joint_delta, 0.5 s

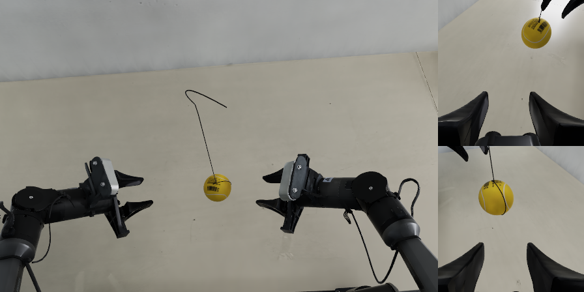R joints 8 70 -37 64 53 -98, 232 -109 209, 28 75 -60, 93 -36 -3, 51. L joints 8 72 -40 -60 64 106, 246 157 214, 28 -75 -60, -93 -36 1, 51. Camera -11 -3 966, 43 -1 -90, -7 -100 -2

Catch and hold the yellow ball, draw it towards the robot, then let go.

R749610435574306538494 L298540499437353466494
